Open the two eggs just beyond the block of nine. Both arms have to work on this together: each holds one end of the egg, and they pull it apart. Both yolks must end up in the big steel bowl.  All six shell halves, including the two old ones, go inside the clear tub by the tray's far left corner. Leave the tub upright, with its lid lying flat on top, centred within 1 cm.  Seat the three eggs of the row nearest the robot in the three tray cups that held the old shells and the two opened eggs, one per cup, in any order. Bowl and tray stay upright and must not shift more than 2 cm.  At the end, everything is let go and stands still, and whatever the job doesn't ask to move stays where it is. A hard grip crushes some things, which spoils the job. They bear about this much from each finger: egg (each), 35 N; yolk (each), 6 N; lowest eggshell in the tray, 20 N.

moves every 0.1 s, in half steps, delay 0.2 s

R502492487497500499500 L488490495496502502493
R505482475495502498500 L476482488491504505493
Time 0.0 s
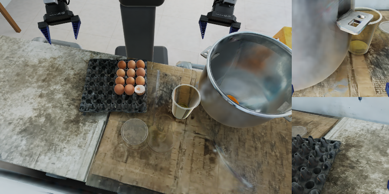C563 R414651390525527407403502475103e400590510 L572652392475528407403497525103e590589510

R510462447487504498489 L448462475481510508478
R512450425483506498489 L429448465474514511481
R516440416480504497486 L417438460469516514470
R517438414480504497491 L416436461469516514478
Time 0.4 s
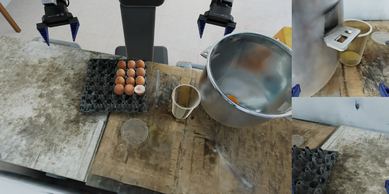C563 R415646382522521405403501477096e399595507 L565647389469518407405496530084e590593509

R518436411480506497488 L415436459470516516469
R518436411479506495491 L415436459470516516478
R519436413479504495487 L417436458473516512472
R516438412480504497491 L418438458474516511482
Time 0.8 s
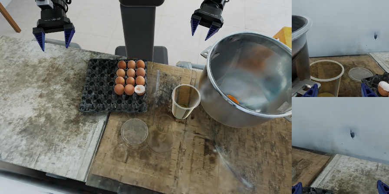C563 R418632362518506402402500482078e397612496 L545632380457491410410494544040e590608502

R515440413480506497488 L419436455484518508486
R515440413480506497491 L423440450494520506494
R516444416486504499489 L423436450499522503500
R519446422488504499493 L428438450502522499500
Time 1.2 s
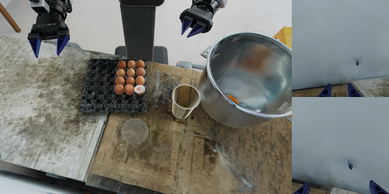C563 R420621346514493401401500486063e397625482 L531622371449479417416494553019e592619491

R525450441504500503495 L436442457501520497500
R531458456521496505500 L442450463502518499500
R539454470527490508500 L447456465504516498500
R541456476530490509500 L450456466503516496500
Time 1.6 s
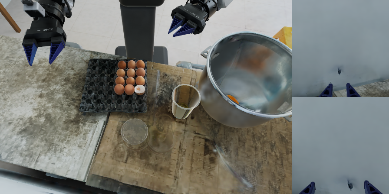C563 R425611330513496401401500487054e391626459 L516610360436482425425492566017e600623467

R536456478530492509500 L453458466503514496500
R536456478530490509500 L455464467504512495500
R530462479527492508500 L461468469511510487500
R523466479524496507500 L467470468516506480500
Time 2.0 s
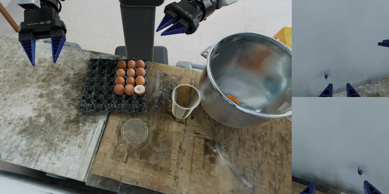C563 R432604327519518403402499480053e379609441 L508602354429485431431491572017e604620450

R522470481524496507500 L469468471516502475500
R519468481522494507500 L470470473519500472500
R519470481522494507500 L471470475520500469500
R519472481523496506500 L473468471520500469500
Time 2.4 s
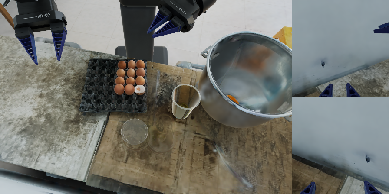C563 R438598323522538410403498475053e377592425 L501598347427506432432490573017e607606429

R522472481522496504500 L475468470519500472500
R522472481521496505500 L478468467519498472500
R520474482521496505500 L476470468519498472500
R521474484522496504500 L475470470518500474500
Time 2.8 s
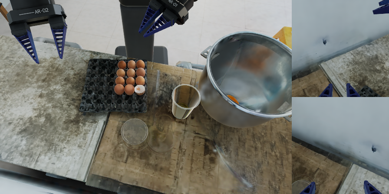C563 R442593320524554419404499471053e383582412 L496593342431533435430493571017e602586411

R516482487515498503500 L483476477513500482500
R510486490510498502500 L491482482510498488500
R503498496505498502500 L495494491506498494500
L498496496
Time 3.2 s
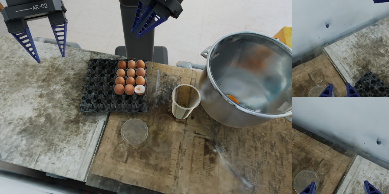C563 R446589317524564427405500469053e391576403 L492589337438551440429496570017e591576400

hold
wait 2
L500538491506500494500e491510491
L499634478525496480500e463538474
L503750480547496461500e431572460
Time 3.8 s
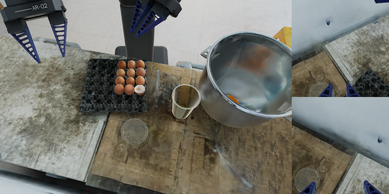C563 R446589317524565428405500468053e392576402 L491589336439554441429496570017e588576397

L512822514559500446500e410594460
L526828557560504438500e401598471
L534768581548508442500e411584486
L530664564529506462500e444554496
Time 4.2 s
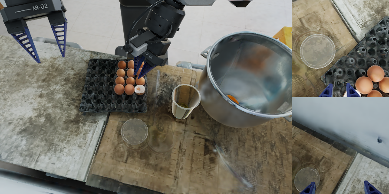C563 R446589317524565428405500468053e392576402 L493649338467589469428497569017e573590391

L514562526510502485500e479520500
L506512503
hold
hold
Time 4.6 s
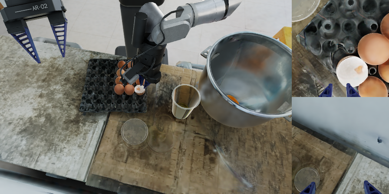C563 R446589317524565428405500468053e392576402 L497670347482597482430500571017e564599389

hold
L500512500
L500524500
L499530503
L499528503
L499528503
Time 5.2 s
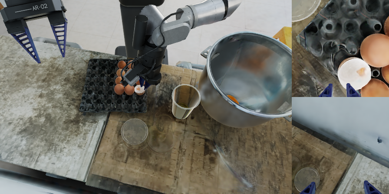C563 R446589317524565428405500468053e392576402 L497672346482596481429500571017e564600390

L501528502
L499528503
L500528500
L498522501
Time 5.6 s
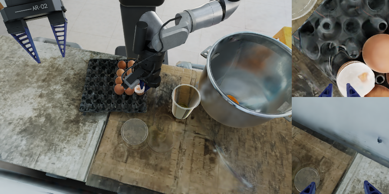C563 R446589317524565428405500468053e392576402 L497678346482596481429500571017e563602390

L501518502
L498510501500500500488
L499504503502500499488
hold
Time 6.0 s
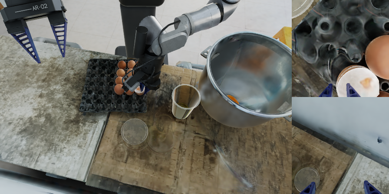C563 R446589317524565428405500468053e392576402 L497682346482597481429500571010e563604391

hold
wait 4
L500494500
L500488500
L499468498
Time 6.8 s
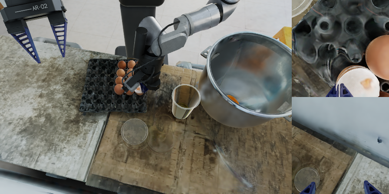C563 R446589317524565428405500468053e392576402 L497682347482597482429500571004e562604391

L500448496
L506428490496504502500
L510420490497506499500
L528424480497516495500
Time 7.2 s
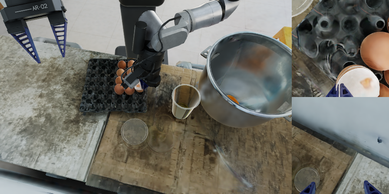C563 R446589317524565428405500468053e392576402 L497675347482597483430499571004e563601390

L540434474497524495500
L557444467498526492500
L561448465497530490500
L563448464497530490500
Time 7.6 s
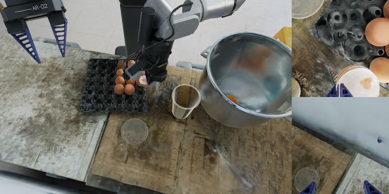C563 R446589317524565428405500468053e392576402 L504661345483598486441502581004e567593389

L562450467497528490500
L562450467497528490500
L562448467500530491500
L560450468500528491500
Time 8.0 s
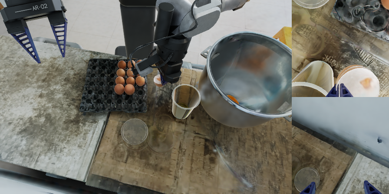C563 R446589317524565428405500468053e392576402 L516651339488599489463506593004e570586389

L558452469498526492500
L542464477497518495500
L529474482498510496500e506470503
L513488491e503478501
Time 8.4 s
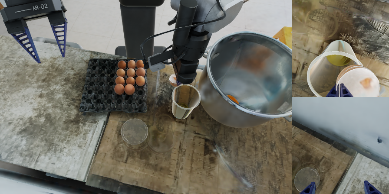C563 R446589317524565428405500468053e392576402 L528643334492599491485507599004e571580389

L509494491
L504498495
L503496496
L503496496
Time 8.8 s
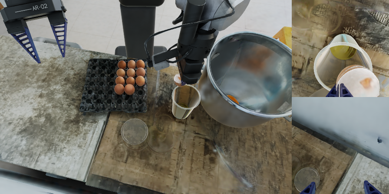C563 R446589317524565428405500468053e392576402 L530640332493599492489507599004e572577389

L503498496
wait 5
L508552489501496497500e492528498
L527672479505492493500e472594495
L548774506513492486500e457646505
L550738534515494485500e465624514
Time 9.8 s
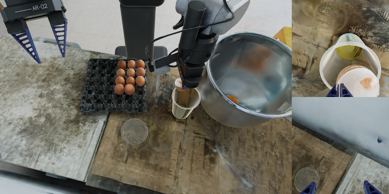C563 R446589317524565428405500468053e392576402 L533654327495599489487510599004e570583389

L524610528510496493500e481556510
L502522508
hold
hold
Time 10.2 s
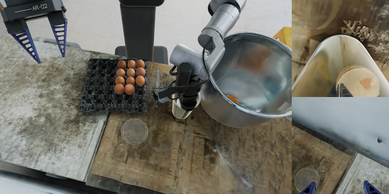C563 R446589317524565428405500468053e392576402 L539684332503600496484504599004e565600390

hold
hold
L498500501500500500508
L498500501500500500508
L498502501500502500505
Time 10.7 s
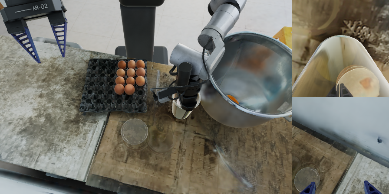C563 R446589317524565428405500468053e392576402 L539684332503600496484504599005e565600390

hold
hold
hold
L497488499
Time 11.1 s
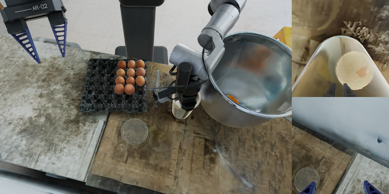C563 R446589317524565428405500468053e392576402 L539684332502600496484504599011e565600390

L495476498499500503500
L488446490498500505500
L485422485497500506500
L480410484494502506500
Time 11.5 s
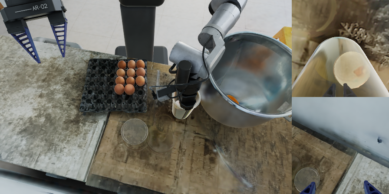C563 R446589317524565428405500468053e392576402 L538679332501600497485503599011e566597390

L483408489496502505500
L478408493495502507500
L479408495493500508500
L466418500490492510500
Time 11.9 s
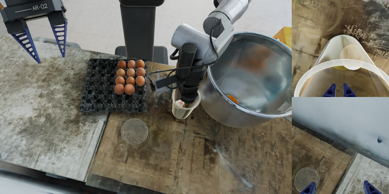C563 R446589317524565428405500468053e392576402 L534664330497600494485505599011e568591389

L453424500487486514500
L440430503485484519500
L436432500484478520500e521472505
L439434505483480523500e524474507
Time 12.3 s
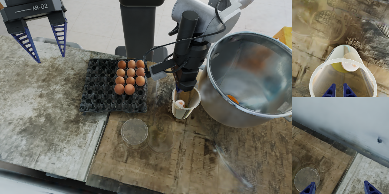C563 R446589317524565428405500468053e392576402 L526648331489598487477510597011e572585389

L446434509483482523500
L471434522487490527510
L495436537491498530510
L522434545495500532518
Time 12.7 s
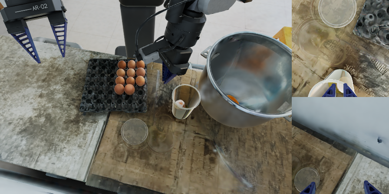C563 R446589317524565428405500468053e392576402 L514634333474593473460515590013e578582392

L529432555496506534513
L538434554496506534519
L536434555496506534513
L535436552495504532517
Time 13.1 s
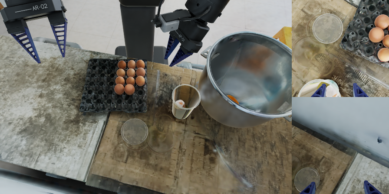C563 R446589317524565428405500468053e392576402 L518618344449581471459507591038e597581405

L534440550495504532512
L526458536496502522510
L520474521499500514505
L508488511499502507500
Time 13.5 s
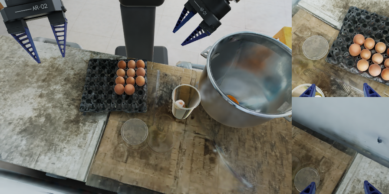C563 R446589317524565428405500468053e392576402 L523607354432567471462501592056e609580419

L505498502
hold
hold
R516540500506496503500e509514491
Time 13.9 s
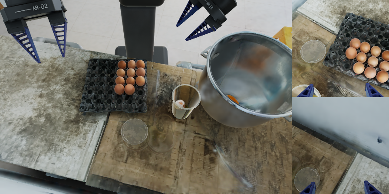C563 R446589317524565428405500468053e393577401 L525605356429564471462500593059e611579424

R557646513523486513500e530550475
R606764545543470525500e555592464
R575686542532476517500e540564477
R585696575532472517500e549576485
R618748623539458522500e571606489
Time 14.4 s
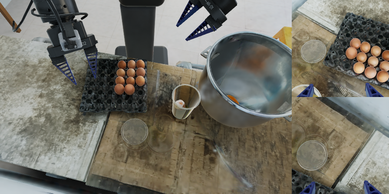C563 R459621322524580445410497456053e400588397 L525605356429564471462500593059e611579424

R588686609533468514500e550578496
R560620590519476510500e537554505
R557600581514478509500e537548505
R538564562514484504500e522532504
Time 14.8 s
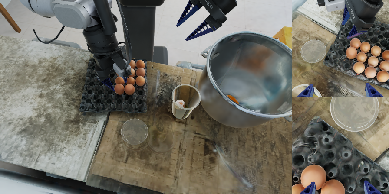C563 R477659341524592468423498436053e410603395 L525605356429564471462500593059e611579424

R504508507
hold
hold
hold
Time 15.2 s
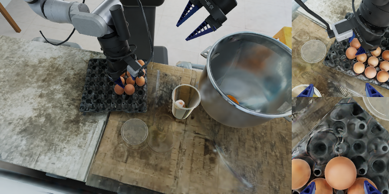C563 R483670350524594476429500430053e414608396 L525605356429564471462500593059e611579424

R500510500
R500522500
R498528501
R498528501
R500528500
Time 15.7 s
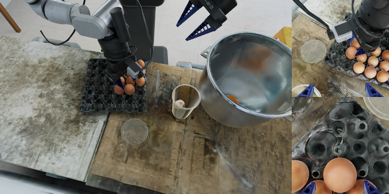C563 R483672349524594476429500430053e414609397 L525605356429564471462500593059e611579424

R501528502
R499522503
R498518501
R500510500500500500477
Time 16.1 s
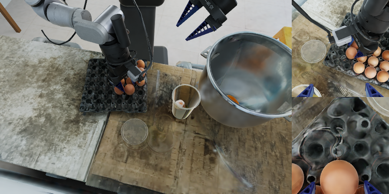C563 R483677349524594476429500430053e414611398 L525605356429564471462500593059e611579424

R501504502500500500477
R503500501500500500488
R500500500500500500494
R500500500500500500494
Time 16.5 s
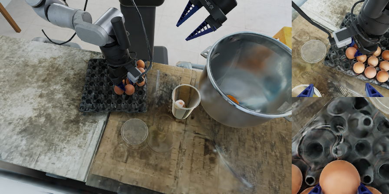C563 R482679350524594476429500430037e414612398 L525605356429564471462500593059e611579424

R500500500500500500494
R500494500500500500504
R500488500
R502462499
R503442496
R506428490502504490500
R507424492506508486500
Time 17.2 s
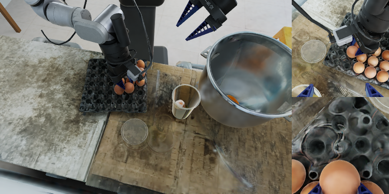C563 R482675350524594477429500430037e413610397 L525605356429564471462500593059e611579424

R508428485509510479500
R513436482514512475500
R507442478515514474500
R509442479514514472500
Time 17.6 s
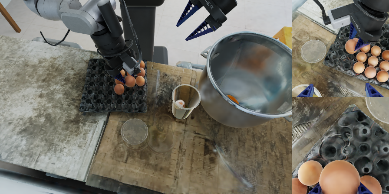C563 R484660349534592481426514434037e412606396 L525605356429564471462500593059e611579424

R509442479514514472500
R508442482514514472500
R507442480517514473500
R507442480517514473500
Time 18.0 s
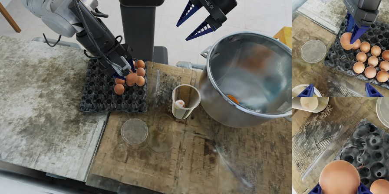C563 R487649346551585488425537445037e410604395 L525605356429564471462500593059e611579424

R510444481515514474500
R509446484514514475500
R507460487510510481500
R503474489507506487500
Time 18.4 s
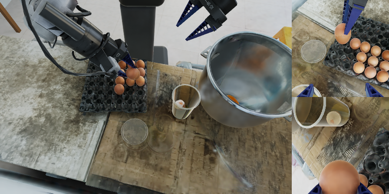C563 R489637342565575492430557457037e410603395 L525605356429564471462500593059e611579424

R503488494503502494500
R501494497
R503496501
hold
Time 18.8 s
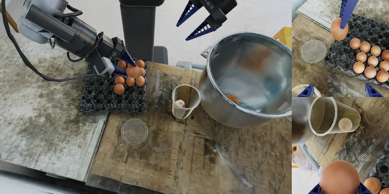C563 R489633341571570493433564463037e410602395 L525605356429564471462500593059e611579424

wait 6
L495508491500498500500e496506493
L480530472502496504500e487524475
L454562452505494504500e473548453
L429588443505494504500e454562436
L400600449e440564430
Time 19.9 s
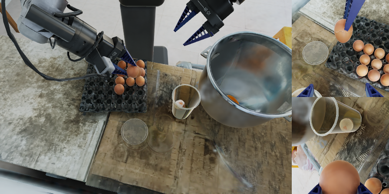C563 R490633341571570493433564462037e411602395 L522609351429563469460500592059e609583420

L385602464504502500500e428560430
L383592481501506497500e426550438
L400572492497506495500e436536453
L436546500498506496500e458520473
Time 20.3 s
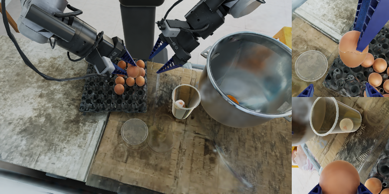C563 R490633341571570493433564462037e411602395 L502629341429563469459498591059e598595407

L474516503e483506489
L497506499
L497502499
hold
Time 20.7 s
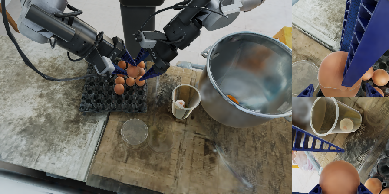C563 R490633341571570493433564462037e411602395 L491637341429564471462500592059e590599402

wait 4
L500500500500500500470
L501500502500500500470
L501500502500500500482
L500500500500500500493
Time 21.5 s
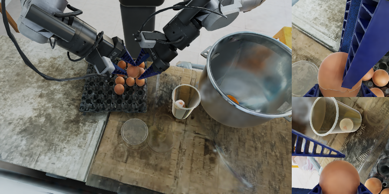C563 R490633341571570493433564462037e411602395 L491637341429564471462500592042e590599402

R497498499 L501502502500500500493
R495496498 L501502502500500500493
R492492498 L503504501
R491488496 L505506502
R487482493 L508510502
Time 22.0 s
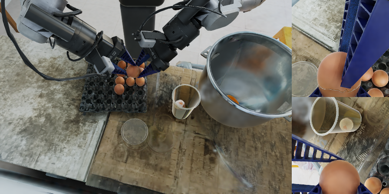C563 R489632341571570493433564463037e410602395 L490637341429564471462500593036e590600402

R484482491 L508510502
R481482490 L515496508
R481482490 L524482512
R474468485 L543458518
